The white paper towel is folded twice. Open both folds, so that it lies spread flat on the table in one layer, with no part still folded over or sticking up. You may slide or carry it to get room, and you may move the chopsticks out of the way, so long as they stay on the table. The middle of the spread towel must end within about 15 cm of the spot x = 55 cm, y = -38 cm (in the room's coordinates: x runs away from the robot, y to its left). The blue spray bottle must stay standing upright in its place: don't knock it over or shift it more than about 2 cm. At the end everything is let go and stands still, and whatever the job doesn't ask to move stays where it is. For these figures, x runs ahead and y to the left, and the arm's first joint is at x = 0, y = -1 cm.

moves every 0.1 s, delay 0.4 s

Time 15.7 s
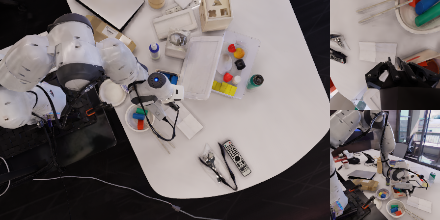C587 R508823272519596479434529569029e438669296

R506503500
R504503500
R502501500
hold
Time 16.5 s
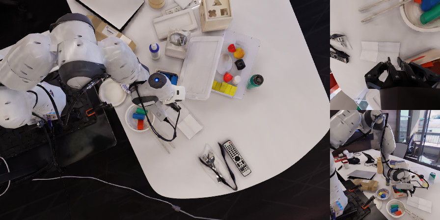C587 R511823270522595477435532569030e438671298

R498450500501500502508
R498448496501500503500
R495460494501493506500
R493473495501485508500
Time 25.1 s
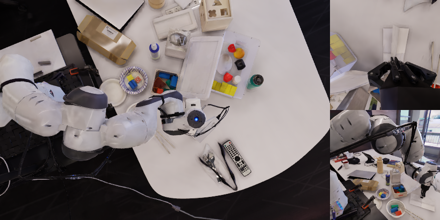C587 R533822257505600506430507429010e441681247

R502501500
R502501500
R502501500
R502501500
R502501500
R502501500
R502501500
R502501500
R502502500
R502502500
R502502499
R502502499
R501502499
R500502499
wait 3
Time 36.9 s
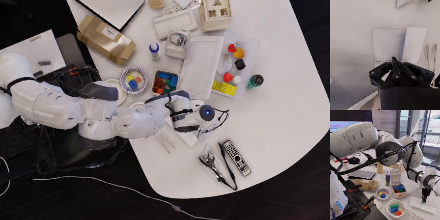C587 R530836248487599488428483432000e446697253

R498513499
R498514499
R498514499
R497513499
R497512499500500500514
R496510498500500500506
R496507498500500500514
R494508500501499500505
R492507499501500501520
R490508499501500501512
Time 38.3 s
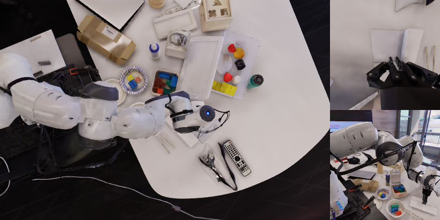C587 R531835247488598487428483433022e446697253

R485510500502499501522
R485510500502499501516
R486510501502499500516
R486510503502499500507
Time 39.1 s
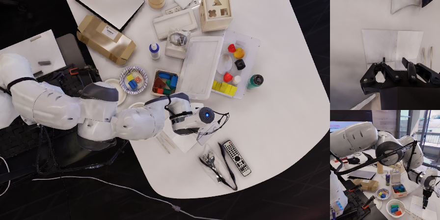C587 R530836244488598486428482433071e446697253

R487508504
R487507504
R500500500500500500500
hold
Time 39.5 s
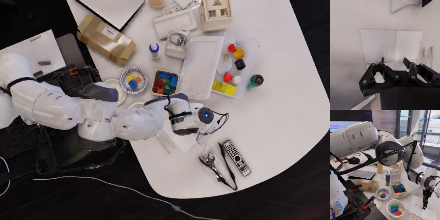C587 R530836244488598486428482433072e446697252

hold
hold
hold
hold
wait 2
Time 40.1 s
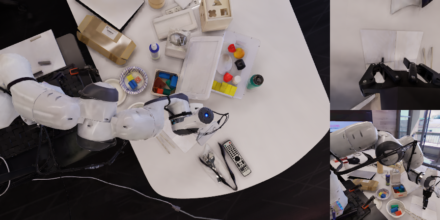C587 R530836244488598486428482433072e446697252

R499495500
R499489500
R499472500
R498455500
R495433498503500498500
R487418498506500497500
R479410498509500496500
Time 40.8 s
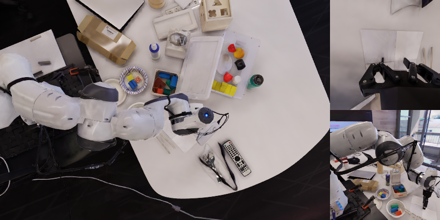C587 R530836244488598486428482433072e446696252

R475430500509499498500
R472432502510498497500
R472438505510498497500
R473437507511498496500
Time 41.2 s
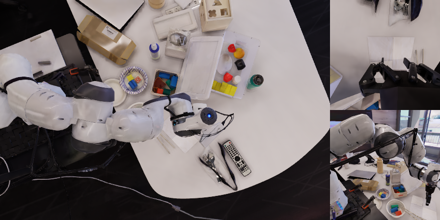C587 R534822242493599487427486433072e444687251

R475445506509498497500
R477455506508498498500
R480471507506498499500
R482484509505498500500
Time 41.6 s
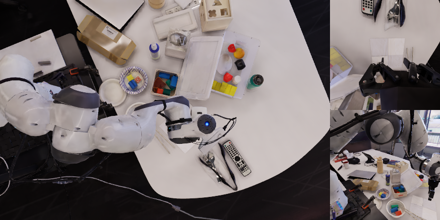C587 R532803240497600493426493433072e437671246

R485491510504498500500
R487494510504498500500
R489493509504498500500
R490491507504498500500
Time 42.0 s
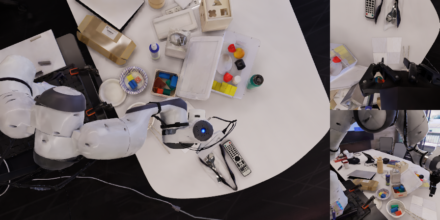C587 R530792239500600497426498433072e431662244

R491491505503498500500
R493493503
R495496502
R497499501
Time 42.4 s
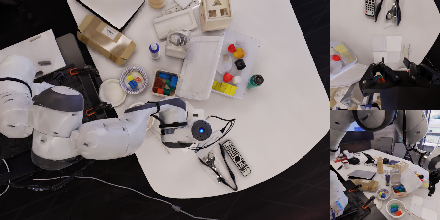C587 R528792240500600499427499432072e430661243

hold
R501502500
R502502500
R503502500
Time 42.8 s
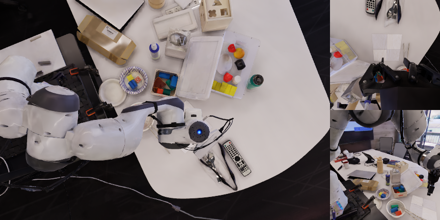C587 R526789241500600500428500431072e428658243

R503502500
R503502499
R503502500
R503502500
R503502499
R503502499
R503502499
R503502499
R502501500
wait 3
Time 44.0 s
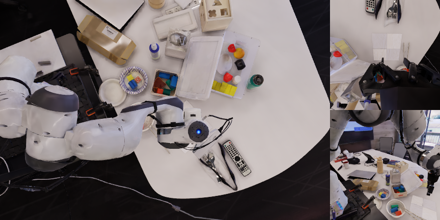C587 R526790241500600501428500431072e428658243

hold
hold
hold
hold
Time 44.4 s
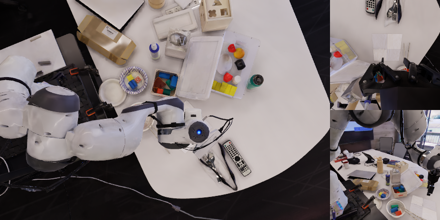C587 R526790241500600501428500431072e428658243

hold
hold
hold
hold
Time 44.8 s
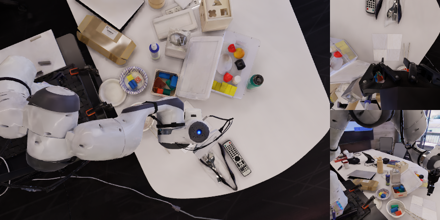C587 R526790241500600501428500431072e428658243

hold
hold
hold
hold
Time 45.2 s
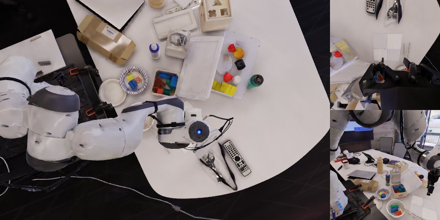C587 R526790241500600501428500431072e429658243

done
